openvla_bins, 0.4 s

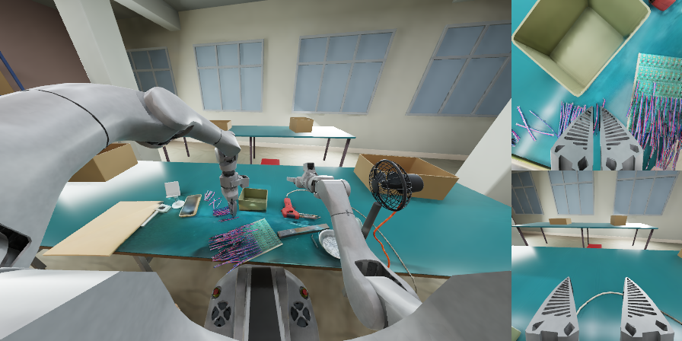R 260 51 877, 1 -3 100, 100 1 -1, 119. L -121 226 756, 0 89 45, 52 39 -76, 12. Base. Camera 572, 0 -89 -46

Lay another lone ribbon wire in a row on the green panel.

128 128 128 128 128 128 253 128 133 132 128 128 128 30 128 128 128
